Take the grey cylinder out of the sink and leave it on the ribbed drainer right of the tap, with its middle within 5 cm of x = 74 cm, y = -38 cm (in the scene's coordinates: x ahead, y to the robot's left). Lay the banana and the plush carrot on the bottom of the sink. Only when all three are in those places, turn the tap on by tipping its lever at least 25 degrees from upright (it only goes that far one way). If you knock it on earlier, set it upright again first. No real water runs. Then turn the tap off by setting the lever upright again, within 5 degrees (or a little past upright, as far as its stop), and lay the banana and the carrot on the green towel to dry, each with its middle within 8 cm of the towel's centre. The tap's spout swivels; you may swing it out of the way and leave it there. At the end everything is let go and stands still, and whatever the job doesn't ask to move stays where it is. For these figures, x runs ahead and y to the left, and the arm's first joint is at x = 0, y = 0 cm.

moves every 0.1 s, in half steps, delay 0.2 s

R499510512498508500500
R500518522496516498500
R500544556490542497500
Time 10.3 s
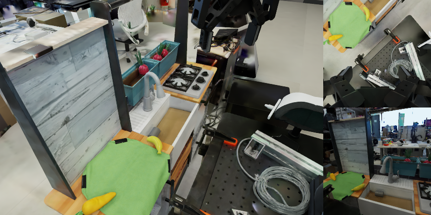C540 R530544341498600502595501533085

R500570587486564498500
R499596619480586498500
R500616643476604499500
R502630657472614501500
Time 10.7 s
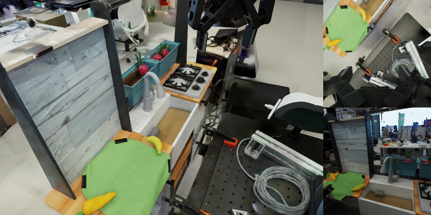C540 R529549348499600499599501515085

R501636665470620503500
R501640669471624509500
R501642671473624511500
R502642673474626515500
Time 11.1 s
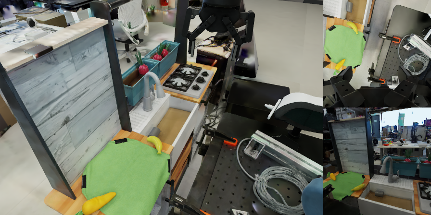C540 R529561365496599490596502474085

R502642673476626519500
R502642673478626521500
R500642673481626524500
R500640673485626526500
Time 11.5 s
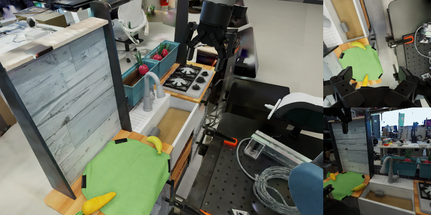C540 R529578386483597485570502429085

R500640673487626528500
R500640675491624529500
R500642675495624531500
R491644672499618528500
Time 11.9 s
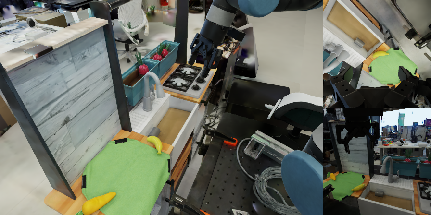C540 R528594408467594493525502403085

R481646669501610528500
R457646656502590522500
R436646646502572518500
R417636620501548512500
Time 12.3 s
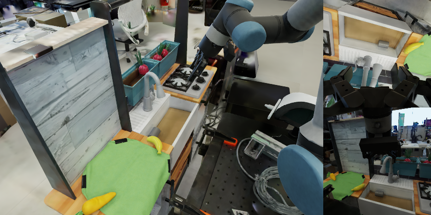C540 R527611429457590512475501403085

R405626599501530508500
R400600556500516504500
R400578519500508502500
R403552481
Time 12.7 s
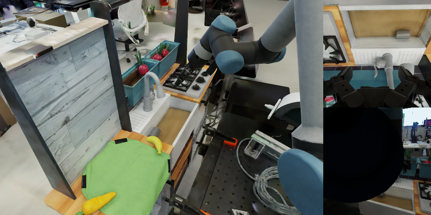C540 R517628447456587524452500412085

R406532454
R407518442
R406512438
R405508442
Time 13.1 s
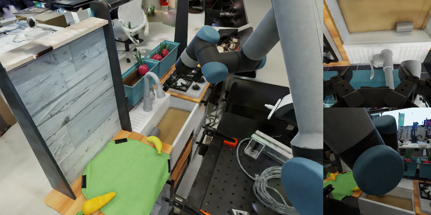C540 R505633445456586525451500413085

R404508451
R417508463
R431506474
R452506481
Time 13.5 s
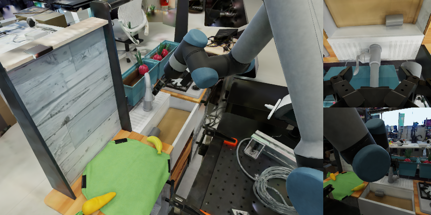C540 R494634439456586525451500413085

R470506487
R485506492
R493506495
R497506494
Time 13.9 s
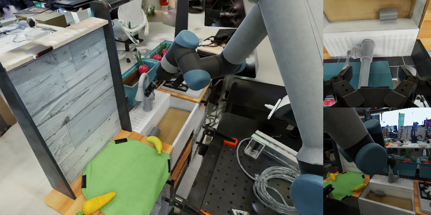C540 R488634437456586525451500413085

R498506496
R500504496
hold
hold
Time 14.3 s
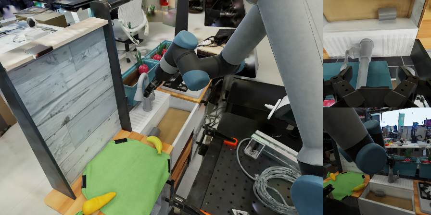C540 R488634437456586525451500413085

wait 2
R509508493498498496500
R516514484497498494500
R534536462492496487500
R552554440490496481500
R556588429485494474500
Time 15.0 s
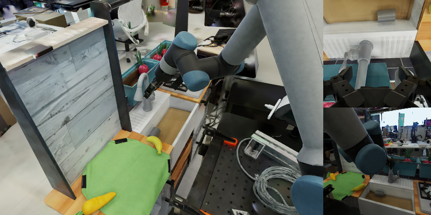C540 R488636436457587524451500413085

R557614421482494466500
R537634435482492466500
R518648450482492466500
R502640466484494470500
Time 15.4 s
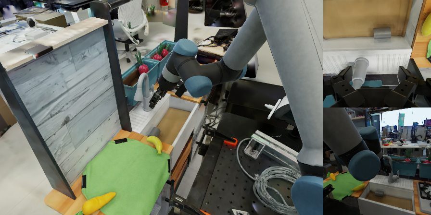C540 R495647427468593517453500412085

R490626481487494473500
R489598489492496481500
R487572495494496487500
R492546499497498490500
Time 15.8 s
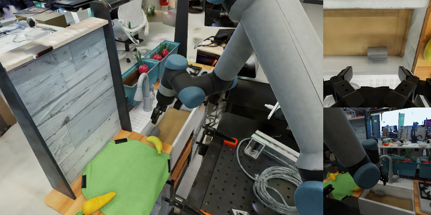C540 R496664423479597510455500411085

R494526501
R496514500
R498506502
hold
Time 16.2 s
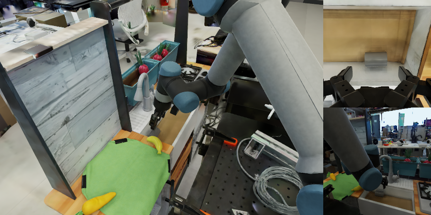C540 R495669422483598508456500410085

hold
hold
hold
hold
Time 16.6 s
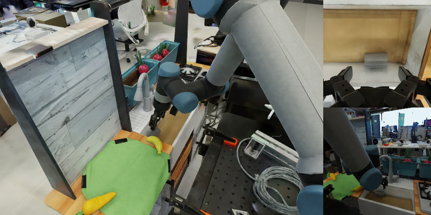C540 R495670423483598508456500410085

R496512500
R494526503
R489560505
R483590508
R481606508
R481612510
R483594508
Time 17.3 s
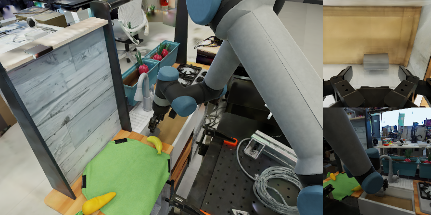C540 R493677423483598508456500410085

R487574506
R490548503
R494530503
R498516502
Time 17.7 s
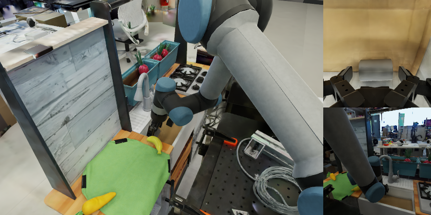C540 R491688424483598508456500410085

R498508502
R500504500500500502460
R500502500500500502460
R500502500500500502460
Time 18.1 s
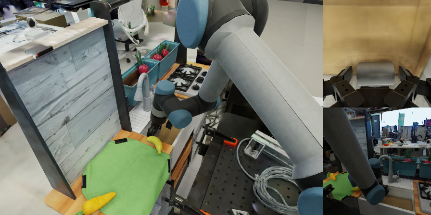C540 R491690424483598508456500410085

hold
R502500500500500500460
R502500500500500500460
R502500500500500500460
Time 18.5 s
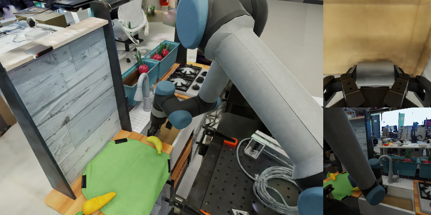C540 R490690424482598509456500410060

R502500500500500500460
R506486497500500500460
R510472497
R517432494
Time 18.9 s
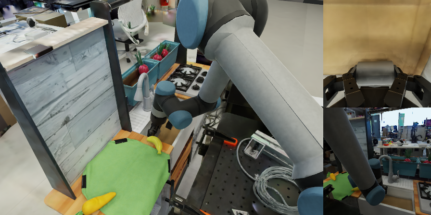C540 R491690424482598509456500410058

R524392495
R528352501502500504490
R531322505503498506490
R534324534505492507490
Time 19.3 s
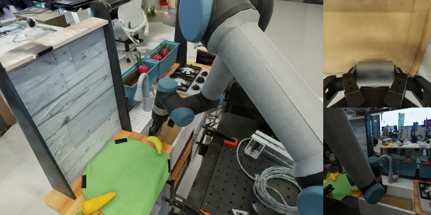C540 R493682423483598508456500410058

R535332560505486509490
R536364607506476513490
R539392645506466515490
R538418677506460515490
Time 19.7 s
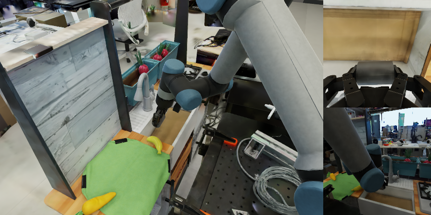C540 R497665426480598509459499409058

R539434699506456517490
R527456702506456515490
R516478697506458515490
R491510672503468512490
